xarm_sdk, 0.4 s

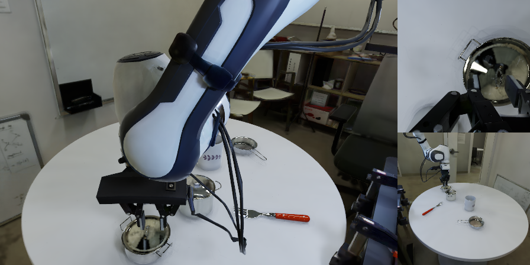R 543 277 69, -1 -2 -100, 78 62 -2, 37. Camera 241 534 488, 54 -71 -46, -78 -62 5
arm.set_servo_cartesian([542.5, 277.4, 69.0, -178.6, 0.4, 128.6])
arm.set_gripper_position(359)

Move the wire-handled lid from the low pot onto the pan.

arm.set_servo_cartesian([551.6, 285.0, 59.2, -180.2, -0.1, 127.6])
arm.set_gripper_position(319)
